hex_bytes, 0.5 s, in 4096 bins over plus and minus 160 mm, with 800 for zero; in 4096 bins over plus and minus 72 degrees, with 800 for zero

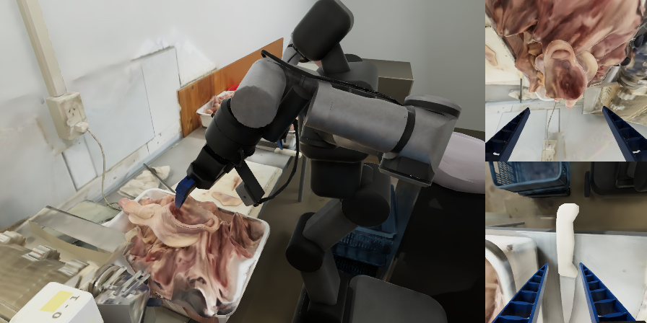R 181 627 1190, 18 96 23, -38 28 -88, 44. L -103 376 506, -45 87 22, -45 0 -90, 100. Camera 677, 0 52 86, 100 0 0

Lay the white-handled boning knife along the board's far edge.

7FF7FF8FD7FF7F280392E800800800800800800000
